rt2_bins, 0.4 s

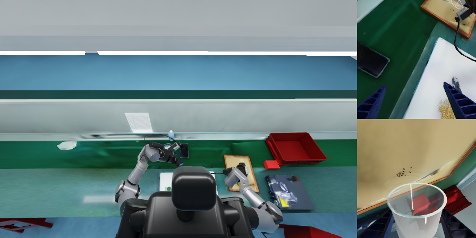R 351 -533 72, 40 -61 -69, 89 10 43, 65. L 395 4 205, 19 -71 -68, -85 -46 25, 90. Camera -73 32 1230, 64 -1 -76, -1 -100 1

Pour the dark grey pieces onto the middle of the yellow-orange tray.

0 129 130 128 115 130 134 100 128 128 128 128 128 128 33
